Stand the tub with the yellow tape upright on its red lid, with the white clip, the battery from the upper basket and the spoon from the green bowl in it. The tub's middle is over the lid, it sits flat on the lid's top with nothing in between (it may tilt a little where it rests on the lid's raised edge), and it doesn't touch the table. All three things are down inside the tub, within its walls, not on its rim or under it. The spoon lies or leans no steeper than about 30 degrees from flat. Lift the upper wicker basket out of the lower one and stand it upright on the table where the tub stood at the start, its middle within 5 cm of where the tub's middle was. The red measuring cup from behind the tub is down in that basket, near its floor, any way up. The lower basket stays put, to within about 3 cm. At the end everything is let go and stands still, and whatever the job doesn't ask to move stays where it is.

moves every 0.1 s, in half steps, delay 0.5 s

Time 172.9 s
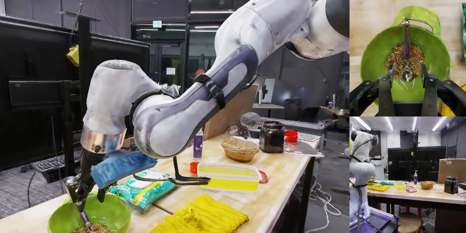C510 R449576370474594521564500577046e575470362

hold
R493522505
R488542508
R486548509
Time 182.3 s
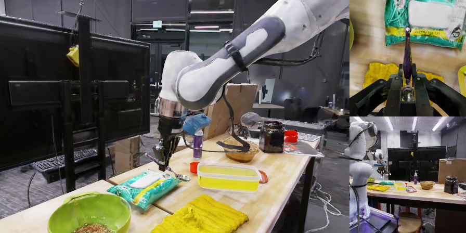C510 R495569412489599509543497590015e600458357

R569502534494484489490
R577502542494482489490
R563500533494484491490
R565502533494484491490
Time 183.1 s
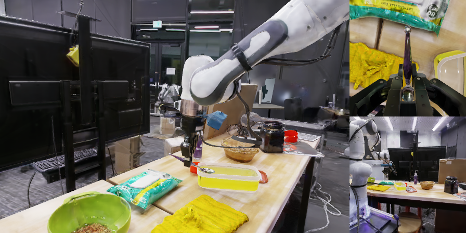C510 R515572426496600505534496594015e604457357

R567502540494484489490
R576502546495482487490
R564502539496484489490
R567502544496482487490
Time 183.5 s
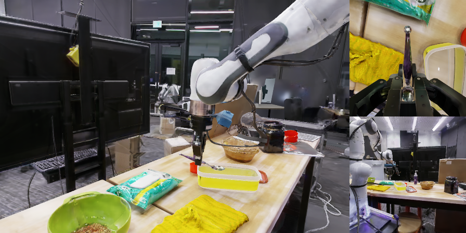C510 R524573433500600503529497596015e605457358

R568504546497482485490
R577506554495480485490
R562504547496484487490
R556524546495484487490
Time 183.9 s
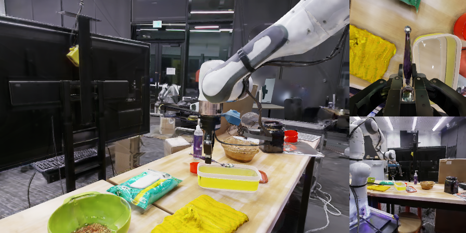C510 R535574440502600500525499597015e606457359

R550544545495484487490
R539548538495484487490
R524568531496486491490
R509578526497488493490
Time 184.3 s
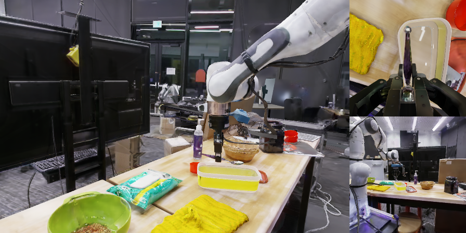C510 R544574445506600500520499598015e607458361

R499572524501490496490
R496572518501490496490
R497564516501492496490
R497556514503494496490
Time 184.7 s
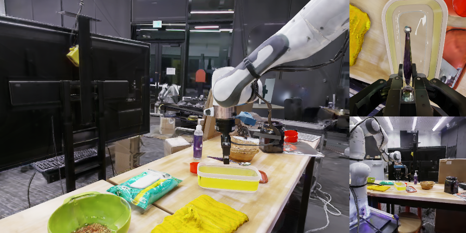C510 R552580449510599498517501599015e607459365

R497548514503494496490
R497540514503494496490
R498534512503496496490
R498530512503496496490
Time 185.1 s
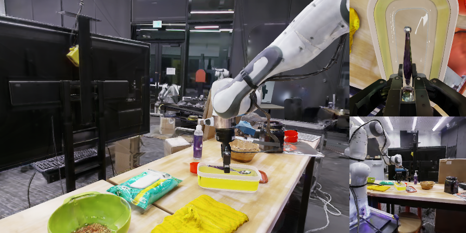C510 R552591450510599497515502599015e604461371

R498528512503496496490
R498528510503496496490
R496528509503496496490
R496524509503496495490
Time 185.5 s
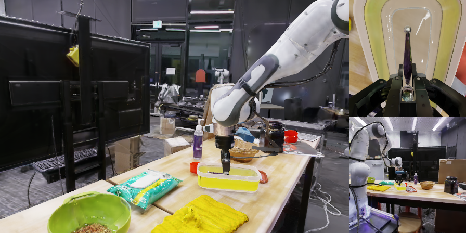C510 R552595450510599497514502599015e603462374

R496518509503496495490
R496514509503496496490
R494510511
R494508511
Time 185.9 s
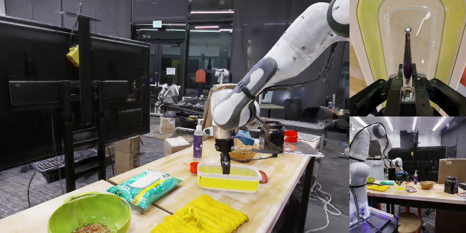C510 R552598451510599497514502599015e603463376

R494508509
R494508509
R495506507
R493504505
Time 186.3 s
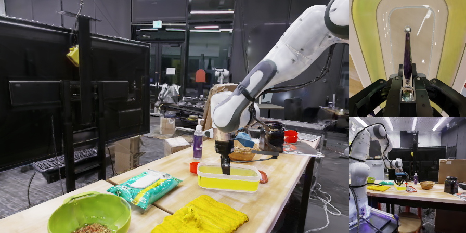C510 R552599451511599497514502599015e602463376

R493500505
R493498503
R496498501
hold
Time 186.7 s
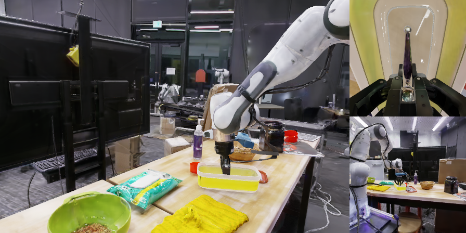C510 R553600451512599498512501599015e602464377

hold
hold
hold
hold
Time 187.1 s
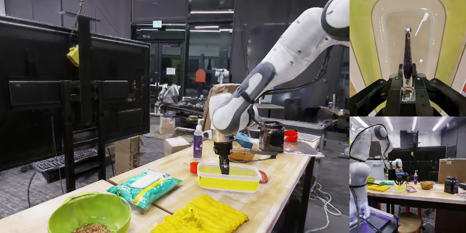C510 R551601452512599498512500599015e602464378

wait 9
R500498500500500500515
R500498500500500500515
R500498500500500500515
R500498500500500500508
hold
hold
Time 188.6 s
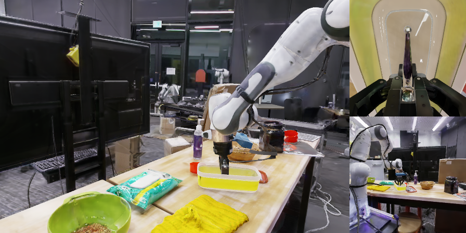C510 R551601452512599498512501599015e601464378

hold
hold
hold
hold
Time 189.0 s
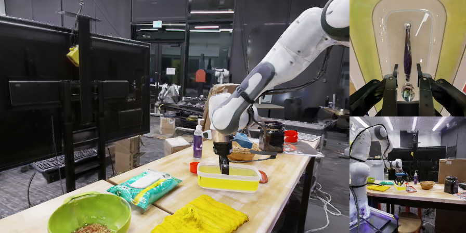C510 R551601452512599498512501599030e602464377

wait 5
R498474500
R496448501
R489406502
R485374501
R494382509498506500500
R503404517494512499500
R515444525487522495500
R522476535479534494500
R527500546475540491507
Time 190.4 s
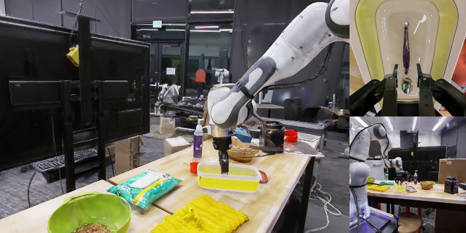C510 R551588453514599499512500599030e603462373

R525514558473544491507
R524522564471546490508
R521524567471546490500
R521522569472546488505
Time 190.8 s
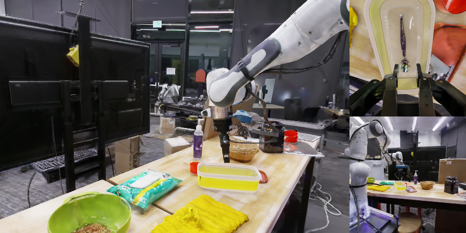C510 R555576456519598493523502597030e604461372

R518520571472546488500
R518520571472546488505
R516520571473546491500
R505522556481532494500
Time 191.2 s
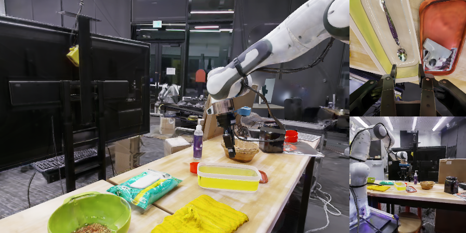C510 R562576463523595477544510589039e602467382

R502522553482530496500
R497520546484528497500
R497516544484526497500
R496518540488522498500
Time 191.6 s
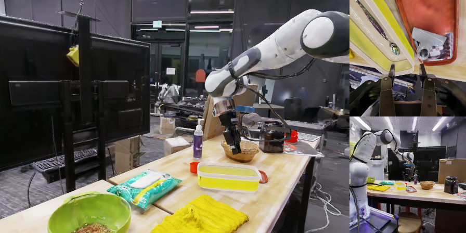C510 R568575470525590463562515577044e600474393

R495520536488518500500
R492520531490516500500
R490520529492516500500
R490520529492516500500
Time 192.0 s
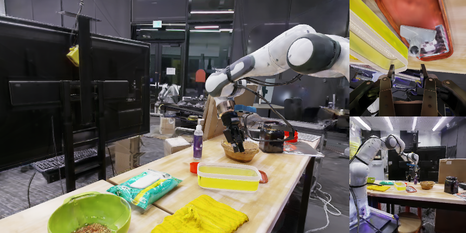C510 R572576476523585452573517566044e599484403

R493520527492516500500
R493520527492514500500
R489520522493512503500
R486522518497508504500
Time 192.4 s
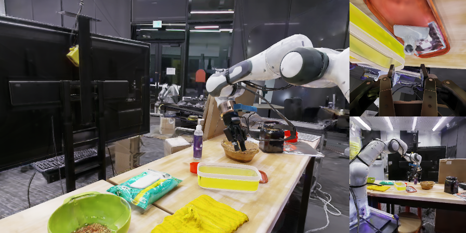C510 R574576479522582448578518560044e599490408

R483522513499504506500
R482518509499504506500
R482516507499502506500
R483516505
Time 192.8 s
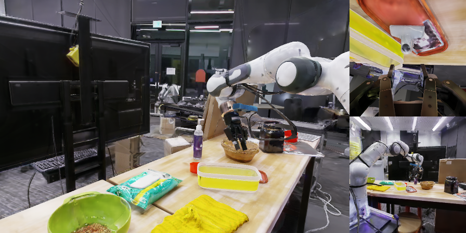C510 R575575481521580444582517555044e599495412

R487518505
R491514504
R495510503
R498502502
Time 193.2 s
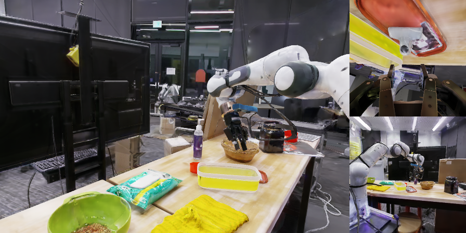C510 R575576482519580443582518554044e599498413

hold
R500496500
R502496500
R504498499
